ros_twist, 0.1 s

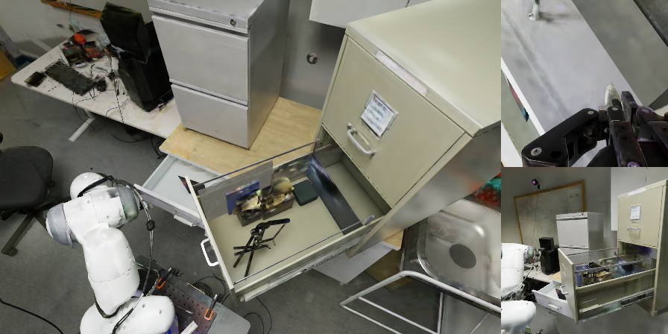R 382 382 -98, 66 -35 -66, -45 52 -72, 0. Camera 97 -348 1117, 50 28 -82, 49 -87 0

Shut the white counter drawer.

twist: {linear: {x: 0.072, y: 0.003, z: -0.003}, angular: {x: -0.03, y: -0.03, z: 0.00}}
gripper: {position: 0.000}
